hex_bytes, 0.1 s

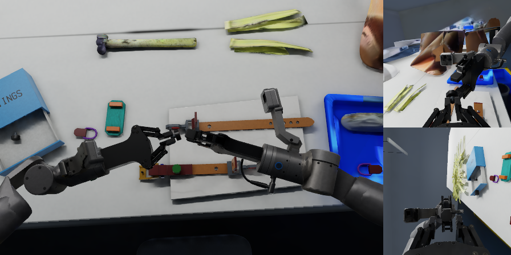R 1 622 165, -96 3 29, 5 99 9, 34. L -42 627 163, 95 -8 31, 32 7 -95, 7. Camera 850, 0 96 28, 100 0 0

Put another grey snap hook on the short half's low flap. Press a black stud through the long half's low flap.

7F9808820804804807862800800800800800800FFF
